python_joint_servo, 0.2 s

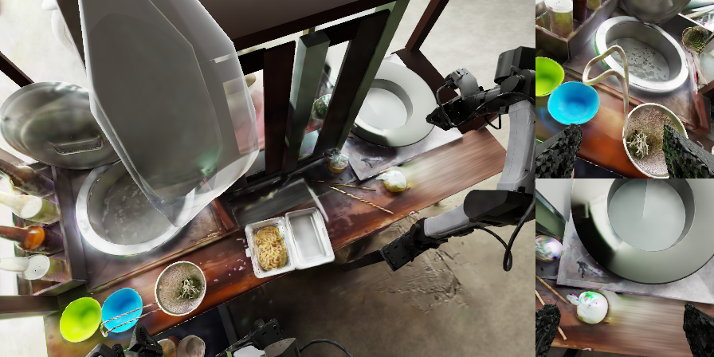R joints -41 89 111 -88 -17 -39, 275 -480 305, 48 -2 -88, 1 -100 3, 94. L joints 77 66 70 -70 54 44, 183 495 276, 84 4 -54, 21 -94 25, 64. Camera 112 190 958, 33 -19 -92, -50 -87 0
right.servo_j([-0.714, 1.561, 1.931, -1.533, -0.296, -0.674])
right.gripper.move(0.094)
left.servo_j([1.343, 1.144, 1.226, -1.226, 0.945, 0.761])
left.gripper.move(0.064)

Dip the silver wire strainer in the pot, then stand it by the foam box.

left.servo_j([1.352, 1.145, 1.225, -1.235, 1.007, 0.793])
left.gripper.move(0.062)
